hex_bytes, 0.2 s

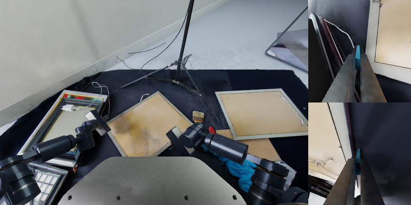R 107 882 304, -32 95 4, 59 23 -78, 0. L -321 877 497, 5 79 61, 63 45 -63, 0. Base. Camera 904, 1 81 59, 100 -1 0

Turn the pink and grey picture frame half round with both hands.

7E77FF8247FD7FB7F5FFF7F182281C7FF806806FFF800800800
